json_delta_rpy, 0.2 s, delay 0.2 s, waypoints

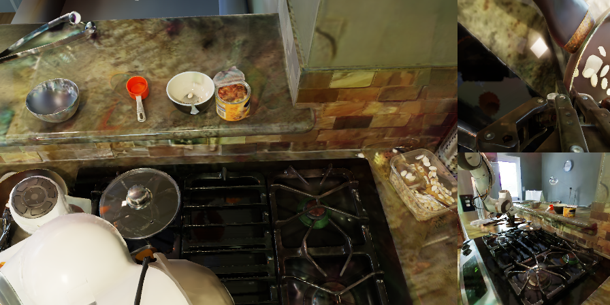R 581 410 39, 30 33 -89, 59 67 45, 5. Camera 150 -3 873, 61 -1 -79, -3 -100 -1

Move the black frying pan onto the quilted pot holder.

{"arm": {"position": {"x": 2.0, "y": 6.0, "z": -3.1}, "rotation": {"roll": 0.8, "pitch": -1.2, "yaw": 0.1}, "grip": 0.00}}
